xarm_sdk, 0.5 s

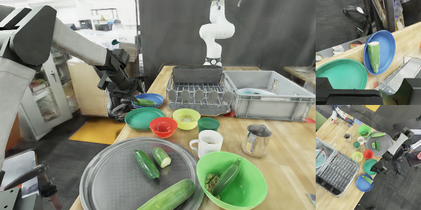R 446 367 107, 42 44 -79, 62 50 61, 50. Camera 242 -279 405, 37 81 -46, 90 -43 -5
arm.set_servo_cartesian([446.2, 367.2, 107.2, 142.3, -3.5, 131.6])
arm.set_gripper_position(578)

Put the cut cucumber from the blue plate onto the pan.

arm.set_servo_cartesian([458.1, 410.1, 97.3, 141.4, -0.6, 137.4])
arm.set_gripper_position(575)
